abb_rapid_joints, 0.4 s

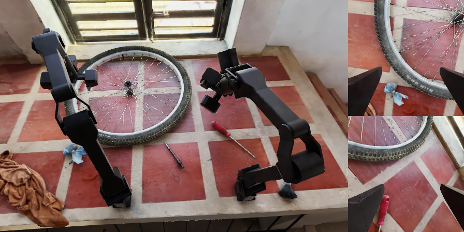R joints 16 76 70 -46 2 -41, 340 -137 220, 60 14 -79, 70 -58 42, 86. L joints 24 112 119 -85 -2 18, 366 401 225, 19 11 -98, 13 -99 -9, 86. Camera -195 47 804, 58 -3 -81, -5 -100 0
T_ROB_R: MoveAbsJ [16.0,76.0,69.5,-45.8,1.8,-41.5], vmax, fine, tool0;
T_ROB_R: g_MoveTo 86.0;
T_ROB_L: MoveAbsJ [24.4,111.7,119.0,-84.9,-1.5,17.8], vmax, fine, tool0;
T_ROB_L: g_MoveTo 86.0;

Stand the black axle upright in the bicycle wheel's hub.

T_ROB_R: MoveAbsJ [26.6,80.1,66.6,-46.2,2.9,-66.1], vmax, fine, tool0;
